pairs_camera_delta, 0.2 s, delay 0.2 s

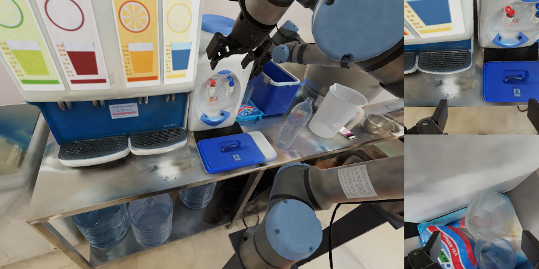R 262 -343 1128, -53 56 64, 4 -74 68, 87. L 69 -184 530, -27 30 92, 94 -13 32, 87. Camera 765, 12 -71 -69

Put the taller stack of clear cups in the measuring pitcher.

R: position x=-3 y=-9 z=+6 rotation rx=-4.4 ry=+5.2 rz=+6.6 grip=-1 | L: grip=+1
